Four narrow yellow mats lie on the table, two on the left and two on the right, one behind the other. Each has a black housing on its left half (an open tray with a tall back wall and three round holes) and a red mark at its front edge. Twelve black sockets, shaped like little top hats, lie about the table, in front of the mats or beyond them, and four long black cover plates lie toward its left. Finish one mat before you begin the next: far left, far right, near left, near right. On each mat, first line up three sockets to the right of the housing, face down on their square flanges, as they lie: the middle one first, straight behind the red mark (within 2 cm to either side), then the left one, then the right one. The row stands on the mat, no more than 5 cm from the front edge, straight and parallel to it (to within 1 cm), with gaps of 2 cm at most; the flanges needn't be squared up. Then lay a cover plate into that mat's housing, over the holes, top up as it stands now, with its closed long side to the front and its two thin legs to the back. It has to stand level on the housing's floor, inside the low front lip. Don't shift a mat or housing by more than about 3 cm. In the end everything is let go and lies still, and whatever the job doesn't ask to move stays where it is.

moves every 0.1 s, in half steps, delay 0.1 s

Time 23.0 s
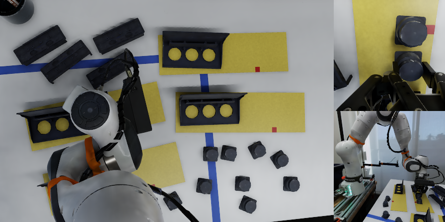C585 R472738260500600499521499402040e499581197

R499502498
R497506497
R497506497500500500529
R496506499500500500529
R498506501500500500529
R498504501502500501523
R499504502502500501513
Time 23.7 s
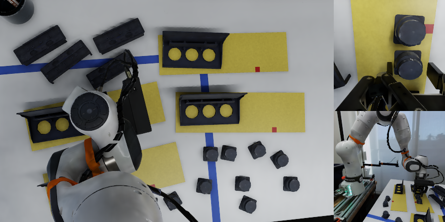C585 R471738259500600499521499402065e499581197

R499504502
R499504502
R499504504
R499504504
R499504504
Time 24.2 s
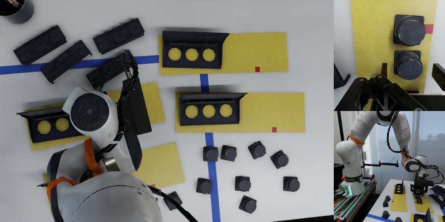C585 R471738259500600499521499402070e499581197

R499504502
R499504502
R499504502
R502484501
R504464499
R527432491500500500509
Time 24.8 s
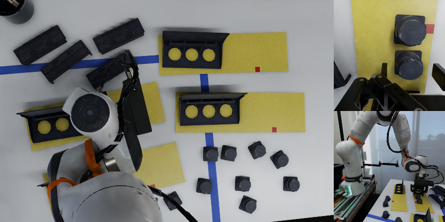C585 R471738259500600500521500402070e499580196

R553404480498500499509
R602410456496500499508
R640424438
R669452423
R681474418
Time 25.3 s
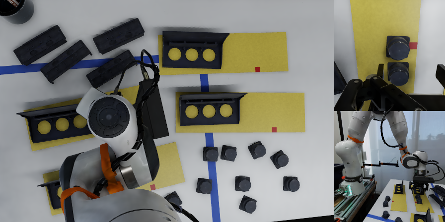C585 R488728256501600500519500402079e507572190

R679488419
R674494422
R669496425501494502500
R666496428501494502500
R651496435
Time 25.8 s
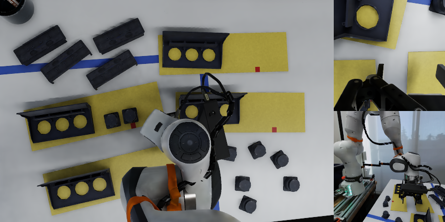C585 R522729242501600499519499402079e521567186

R637496443
R604498456
R578500468
R542498483
R517496492
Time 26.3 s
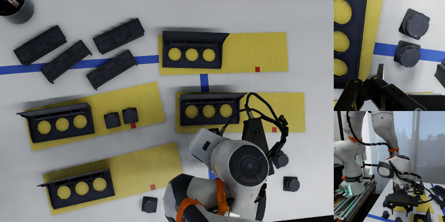C585 R543731234501600499519499402079e530566185

R502494499
R498494501
R498494501
R498494501
R499494502
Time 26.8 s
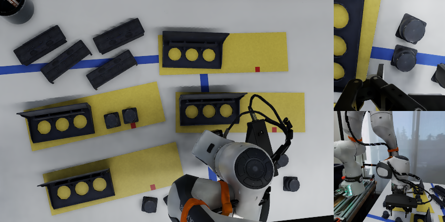C585 R543731233501600499521499402079e531566184

R500494500
R502494501
R500494500
R499496498
hold
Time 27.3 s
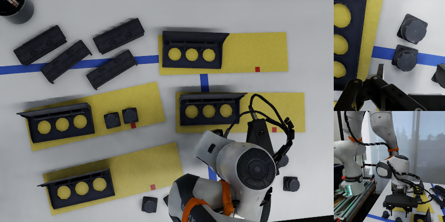C585 R543730234500600500521500402079e532566184

hold
hold
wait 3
R500518506
R503534511
R503548511
